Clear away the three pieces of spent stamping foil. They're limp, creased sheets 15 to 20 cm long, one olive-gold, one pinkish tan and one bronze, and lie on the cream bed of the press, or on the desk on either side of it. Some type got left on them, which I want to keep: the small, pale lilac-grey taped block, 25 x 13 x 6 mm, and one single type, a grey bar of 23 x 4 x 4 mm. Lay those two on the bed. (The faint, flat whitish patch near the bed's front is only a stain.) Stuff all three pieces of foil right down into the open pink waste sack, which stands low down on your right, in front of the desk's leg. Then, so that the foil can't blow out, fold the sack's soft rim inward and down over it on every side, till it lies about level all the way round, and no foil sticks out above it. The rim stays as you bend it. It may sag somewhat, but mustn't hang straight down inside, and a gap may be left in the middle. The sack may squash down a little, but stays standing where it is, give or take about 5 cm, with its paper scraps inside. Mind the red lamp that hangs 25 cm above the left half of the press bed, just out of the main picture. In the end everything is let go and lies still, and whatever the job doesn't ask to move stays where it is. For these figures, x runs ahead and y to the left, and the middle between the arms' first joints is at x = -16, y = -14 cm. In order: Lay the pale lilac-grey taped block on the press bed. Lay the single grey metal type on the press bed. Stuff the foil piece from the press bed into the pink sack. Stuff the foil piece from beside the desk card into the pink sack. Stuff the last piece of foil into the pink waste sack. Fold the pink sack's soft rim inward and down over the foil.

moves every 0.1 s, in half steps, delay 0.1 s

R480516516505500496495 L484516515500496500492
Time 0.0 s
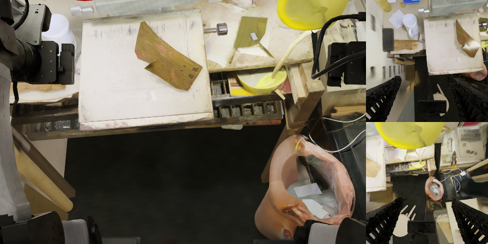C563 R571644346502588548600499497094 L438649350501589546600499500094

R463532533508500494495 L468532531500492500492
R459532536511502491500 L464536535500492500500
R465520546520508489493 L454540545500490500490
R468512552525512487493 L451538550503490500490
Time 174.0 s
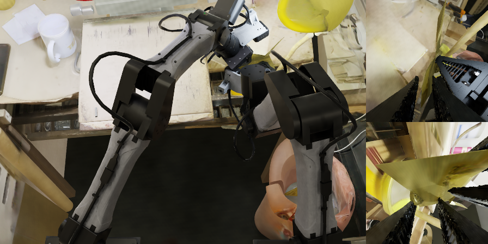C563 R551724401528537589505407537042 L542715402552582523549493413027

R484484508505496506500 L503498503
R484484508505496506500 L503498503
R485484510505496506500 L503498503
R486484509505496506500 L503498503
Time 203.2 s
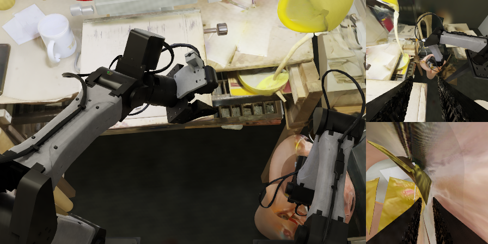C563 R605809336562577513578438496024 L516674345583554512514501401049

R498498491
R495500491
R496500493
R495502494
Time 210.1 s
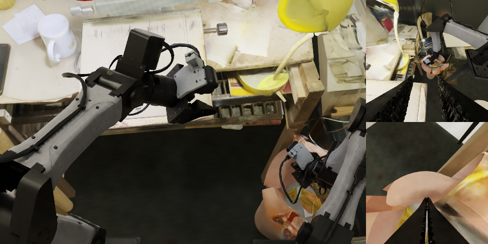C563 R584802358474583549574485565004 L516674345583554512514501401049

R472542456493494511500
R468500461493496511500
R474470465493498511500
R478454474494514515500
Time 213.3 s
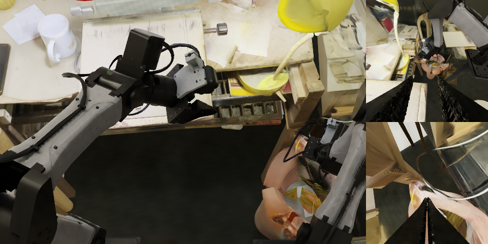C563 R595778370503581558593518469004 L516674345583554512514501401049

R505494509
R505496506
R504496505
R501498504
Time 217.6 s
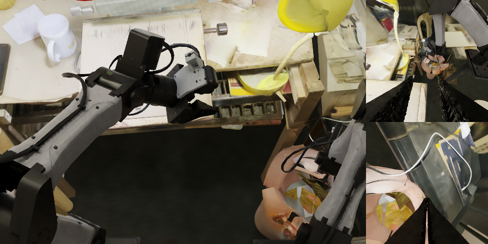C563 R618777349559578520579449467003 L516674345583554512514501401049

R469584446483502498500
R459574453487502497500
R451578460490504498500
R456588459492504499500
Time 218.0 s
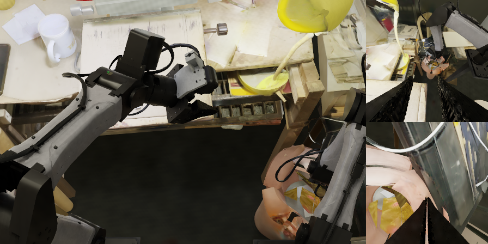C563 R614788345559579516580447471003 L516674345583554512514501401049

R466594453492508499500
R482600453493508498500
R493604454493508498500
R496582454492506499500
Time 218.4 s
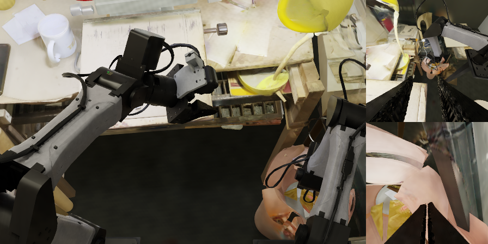C563 R610799345559579517580447471003 L516674345583554512514501401049

R495552453490506500500
R495528453490506500500
R494492451487506500500
R491458448484508500500
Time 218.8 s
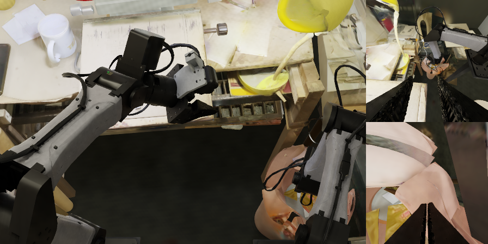C563 R610806345559579517579447471003 L516674345583554512514501401049

R496418439476514502500
R506390438466518502500
R512382436458520503500
R510390414451524506500
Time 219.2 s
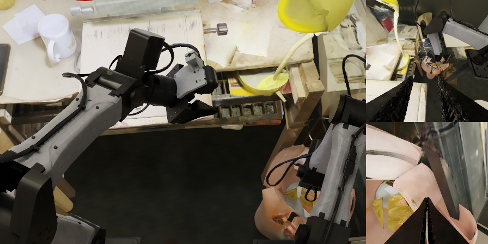C563 R610791344559580512578446470003 L516674345583554512514501401049

R505416367439524511500
R507438329429528514500
R501474339438522512500
R496494343440518512500
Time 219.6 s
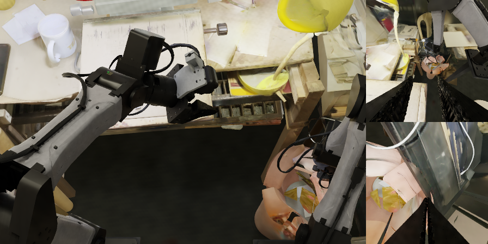C563 R615775341559581499576443469003 L516674345583554512514501401049

R498500352448514512500
R504496353449512510500
R505514367454510510500
R500532389458506509500
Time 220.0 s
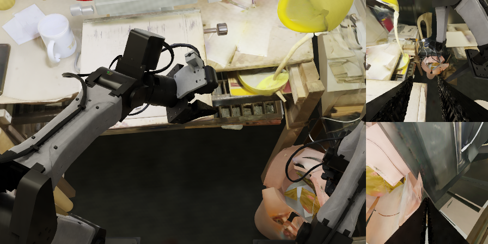C563 R617774324555581479576442472003 L516674345583554512514501401049

R490558418465502508500
R482584427469500510500
R464572449475500507500
R450548471479500506500
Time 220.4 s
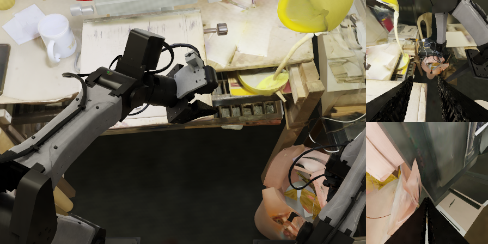C563 R618782316552580470577441475003 L516674345583554512514501401049

R443532484483502504500
R436532488483502504500
R430546464477506506500
R429558447471508508500
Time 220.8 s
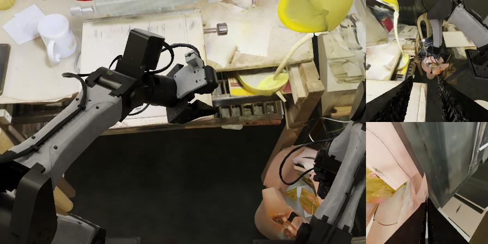C563 R615785325555580475576440475003 L516674345583554512514501401049

R432568439471510508500
R438572437471510508500
R449578428471508508500
R460584422471508508500
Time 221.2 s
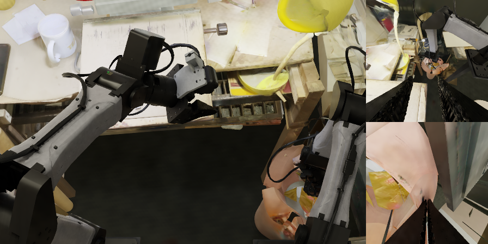C563 R608793330555580475576440474003 L516674345583554512514501401049

R466562414471508508500
R469538412469506510500
R466488411469504512500
R462454412469500515500
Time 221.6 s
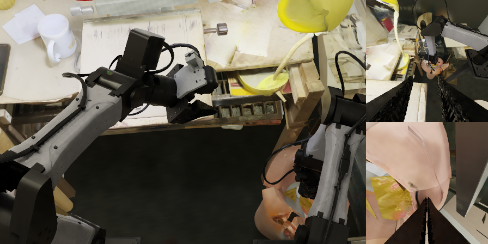C563 R607801331555580474575440473003 L516674345583554512514501401049

R449426397463494528500
R441410383459488539500
R432422372455482547500
R429434372456478551500
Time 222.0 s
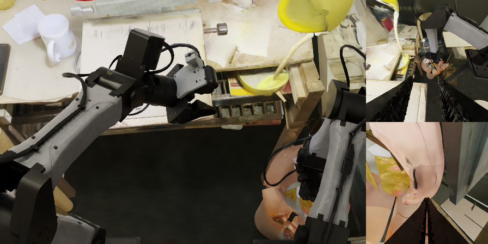C563 R602790324549582471581445479003 L516674345583554512514501401049

R427458369458478550500
R428474370460480549500
R433486379463484543500
R450490407470490532500
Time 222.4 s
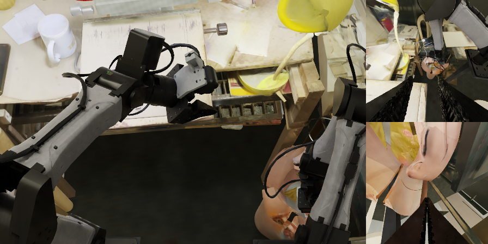C563 R593782312537587466591459494003 L516674345583554512514501401049

R458490420476492527500
R462490428479492525500
R461488424478494523500
R462490425479494522500
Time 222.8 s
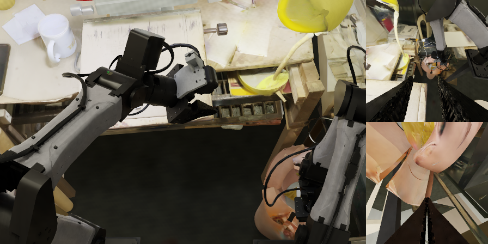C563 R589782305530588463595468500003 L516674345583554512514501401049

R467490434481496521500
R468490436481496518500
R469490437481496518500
R470490434481496518500
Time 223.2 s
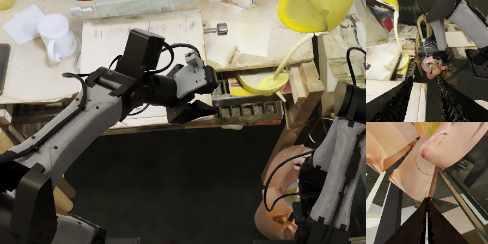C563 R586782302527589463596472503003 L516674345583554512514501401049

R468488433480496519500
R472488437480498516500
R475490441480500514500
R476490445482500512500
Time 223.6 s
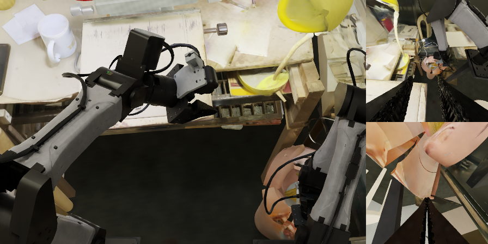C563 R585781300525589462597475505003 L516674345583554512514501401049

R479490445482500512500
R477490444482500512500
R477490444480502511500
R480490450482502510500
R483492460485500507500
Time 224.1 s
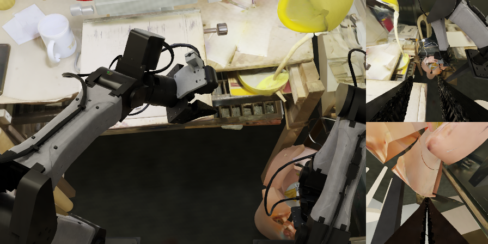C563 R584781298523589461597477506003 L516674345583554512514501401049

R487494465487500506500
R489494470488500504500
R494498479491500505500
R494500487494500502500
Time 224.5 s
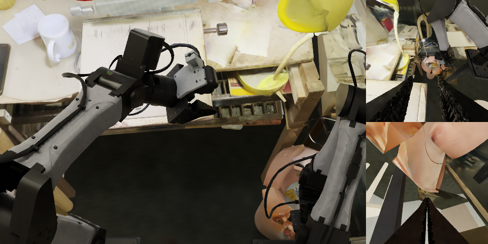C563 R583780295521588457598480507003 L516674345583554512514501401049

R497502490
hold
hold
R501500504
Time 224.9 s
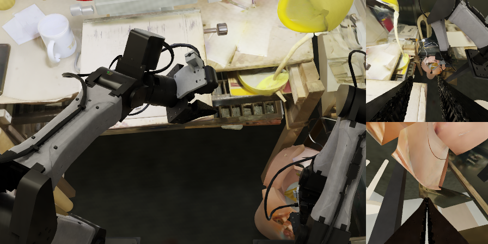C563 R582780293520587455598481507003 L516674345583554512514501401049

R501500504
R501500504
hold
R503500503
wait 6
R495522494498498504500
R487544485496496508500
R490566488498496507500
R497578505505498503500
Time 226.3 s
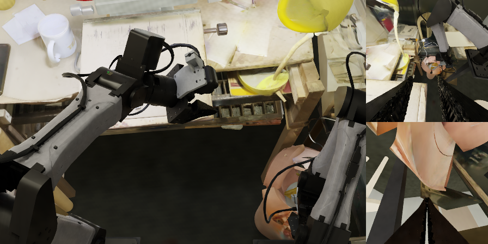C563 R580783289518585451598484508003 L516674345583554512514501401049

R519564549513500500500
R536544582514500499500
R546524594512500498500
R545510587506500501500
